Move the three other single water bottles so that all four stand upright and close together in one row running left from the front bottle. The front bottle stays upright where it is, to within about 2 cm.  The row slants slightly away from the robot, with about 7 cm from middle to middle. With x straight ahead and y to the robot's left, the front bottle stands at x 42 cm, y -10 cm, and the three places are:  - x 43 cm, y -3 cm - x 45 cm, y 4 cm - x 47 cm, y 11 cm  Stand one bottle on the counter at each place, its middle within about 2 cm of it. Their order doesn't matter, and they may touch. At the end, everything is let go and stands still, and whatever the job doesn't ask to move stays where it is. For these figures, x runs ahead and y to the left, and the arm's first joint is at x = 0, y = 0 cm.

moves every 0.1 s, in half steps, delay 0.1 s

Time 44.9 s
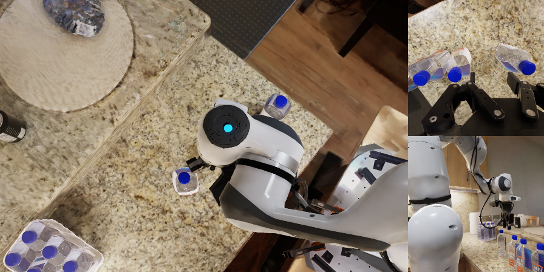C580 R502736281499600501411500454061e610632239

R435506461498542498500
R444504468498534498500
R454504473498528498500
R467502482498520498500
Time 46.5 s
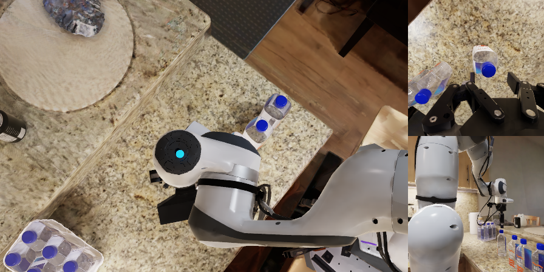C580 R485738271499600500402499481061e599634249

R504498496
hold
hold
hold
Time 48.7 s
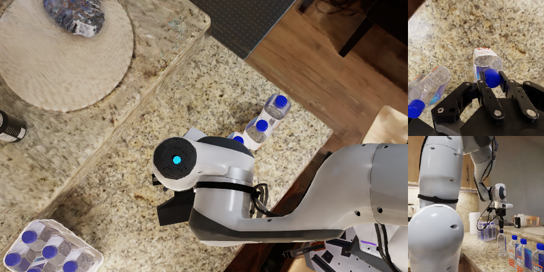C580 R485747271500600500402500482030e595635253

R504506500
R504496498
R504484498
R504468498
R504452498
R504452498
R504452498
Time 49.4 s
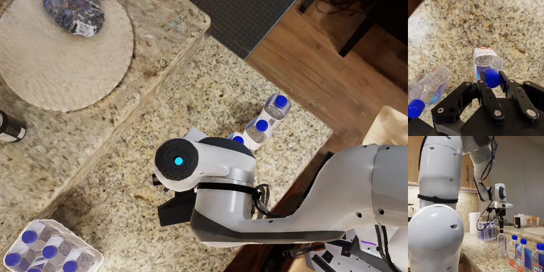C580 R485746271499600501402500482029e596635252

R504454498
R504456498
R504462498
R504472500
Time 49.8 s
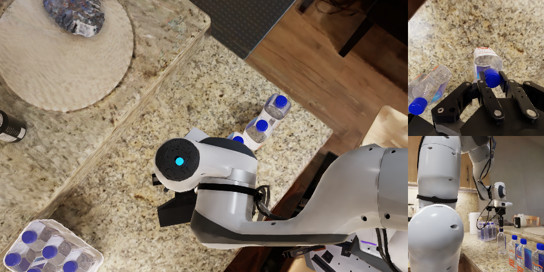C580 R485742270499600501401499483029e597635250

R502486502
hold
R500506504
R498508502
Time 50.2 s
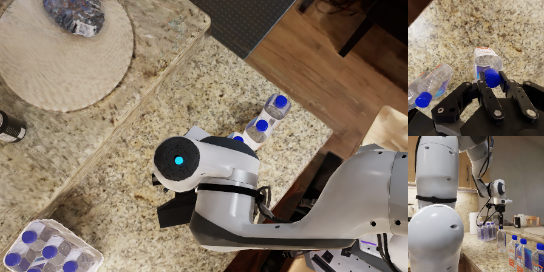C580 R486739271500600501402500482029e598634249

R498508500
R496508500
R496508498
R496506500
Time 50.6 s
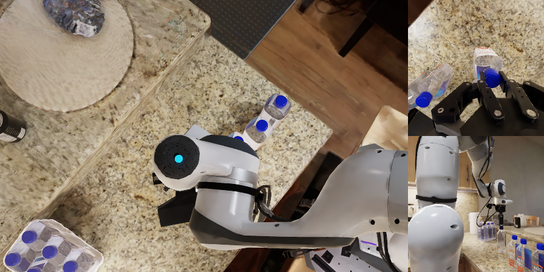C580 R486740271500600500402500482029e598634250

R494502500
R494500500
R494498500
R496498500
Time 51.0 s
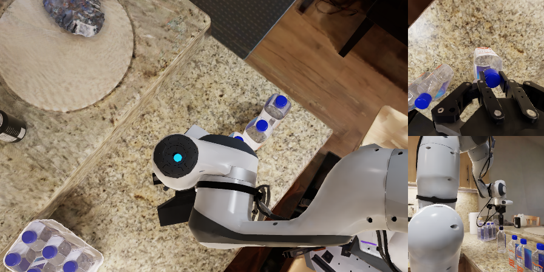C580 R486741271501600500402501482029e598634250

hold
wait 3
R514500507500486500490
R531500516500470500490
R542500523500458500490
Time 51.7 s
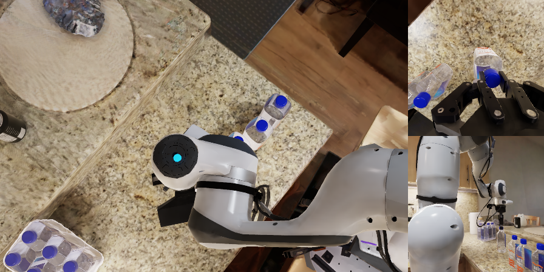C580 R485741271500600500402500478029e598634250

R556500526500450500490
R562498526502448500490
R564496525504446502490
R566496525504446502490
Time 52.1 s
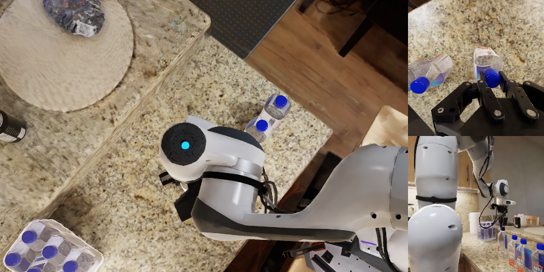C580 R490741274501600498412500452029e600634248

R568496525506446502490
R570500527506452502490
R570502527506462502490
R566504525504470502490
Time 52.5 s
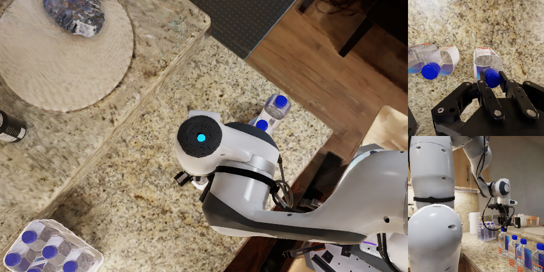C580 R497742277501600498428500431029e604633245

R557508520504482502490
R547512517504492502490
R537514513
R531516510
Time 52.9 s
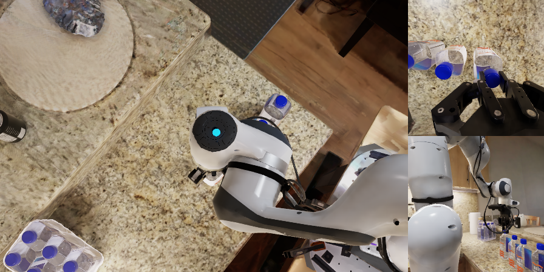C580 R503743279501600499433500426029e607632243

R529514510
R525514510
R521514510
R520510507
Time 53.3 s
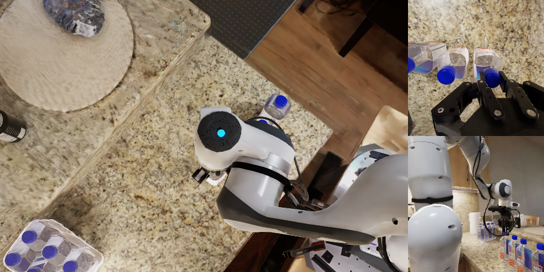C580 R504746280501600499433500426029e607632242

R518506507
R516504507
R516504507
R516504505
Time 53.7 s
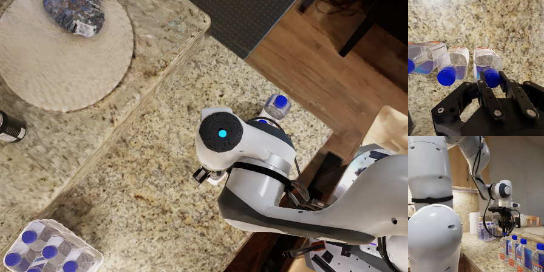C580 R504746280501600499433500426029e607632242

R516504505
R516504503
R512504503
R508502501
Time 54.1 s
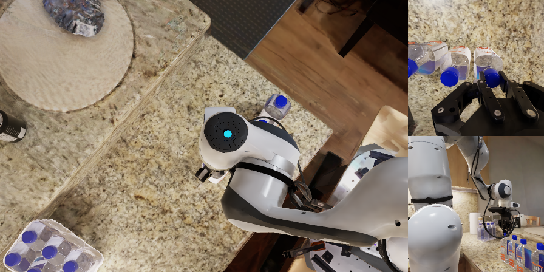C580 R505747281500600500433500426029e608632241

R504502498
hold
hold
R498502498
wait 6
R498502498498498500517
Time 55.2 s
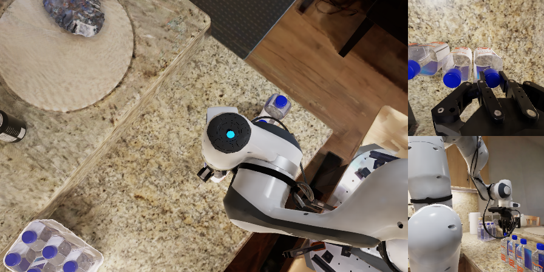C580 R506747281500600501433500426029e609632240

R498502498498498500517
R498502498498500500517
R498502498500500500510
hold
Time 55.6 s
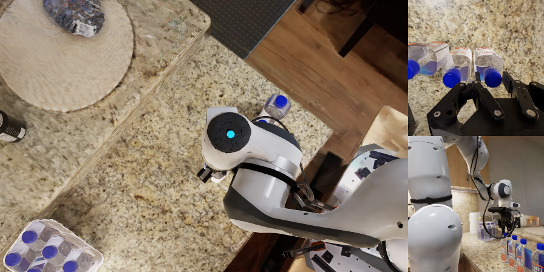C580 R506747281500600500433500426045e609632240

hold
hold
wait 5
R500480502500500500514
R500458502500500500514
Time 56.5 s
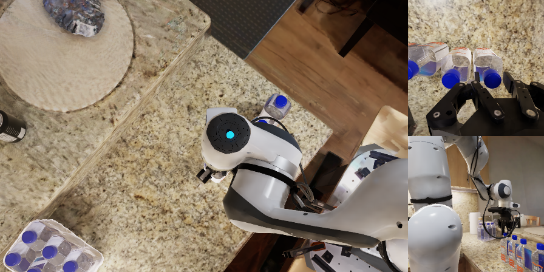C580 R506747280500600500433500425048e609632240

R502422500500500500540
R508388497500500498531
R521368487500500500528
R531362482500500500522
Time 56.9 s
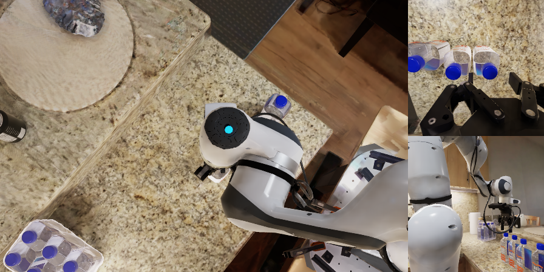C580 R505738281500600500433500426070e611632239

R536382478500498500514
R535406480500498500505
R527442486
R521470491
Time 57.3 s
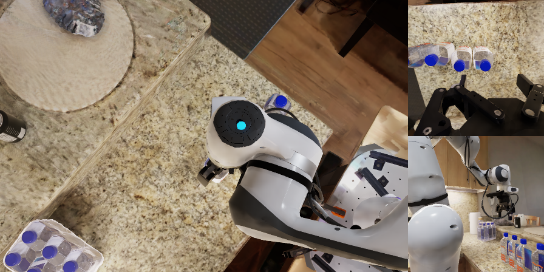C580 R509721279499600501433500426088e618632232

R514488495
R510496497
R510496497
R510496497
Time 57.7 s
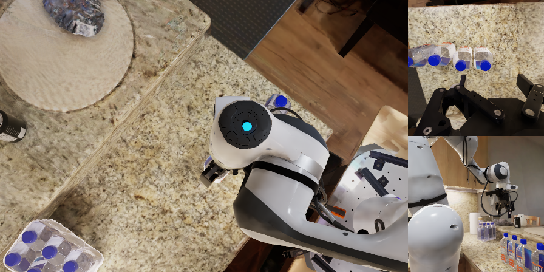C580 R510720278499600501433500426088e619632230

R508496497
R506496498
R504494498
R502496500
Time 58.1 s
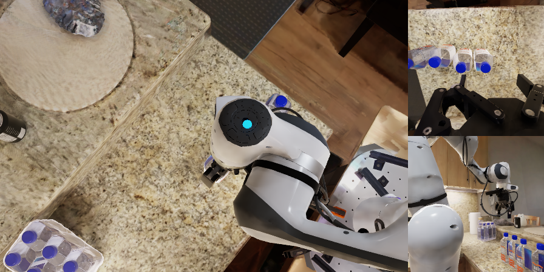C580 R510720278500600499433499425088e619632230

hold
hold
hold
hold
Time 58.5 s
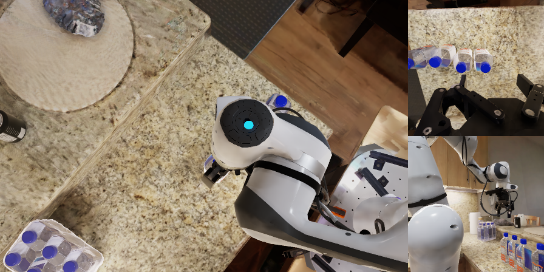C580 R510719278500600500433499425088e620632230

hold
hold
hold
hold
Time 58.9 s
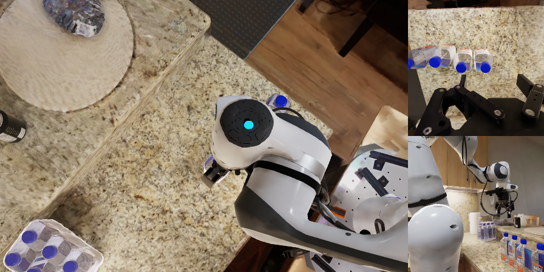C580 R511719278500600500433499425088e620632230

hold
hold
hold
hold
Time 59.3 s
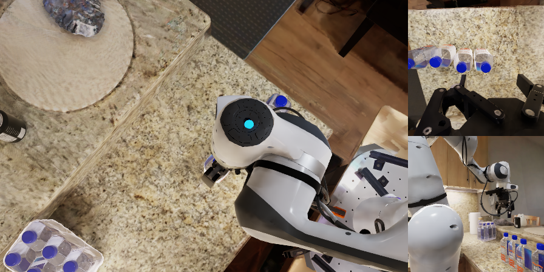C580 R511719278500600500433499426088e620632230

hold
hold
hold
hold
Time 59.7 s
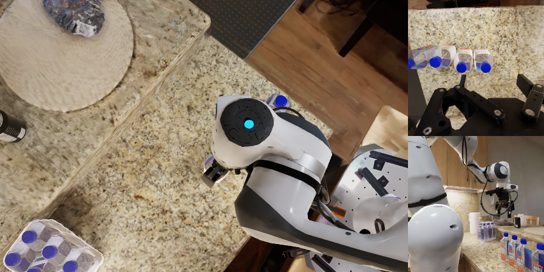C580 R511719278500600500433499426088e620632230

done
